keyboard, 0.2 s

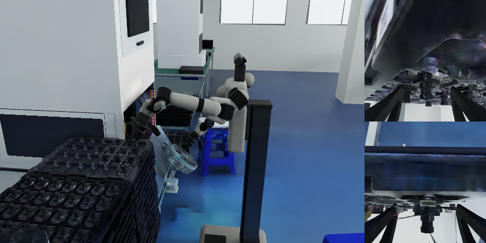R 6 953 2129, -75 66 5, -5 2 -100, 68. L -231 558 1288, -52 81 -26, 46 0 -89, 55. Camera 782, 0 34 94, 100 0 0

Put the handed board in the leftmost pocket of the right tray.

R> a2 r1 w1 x16
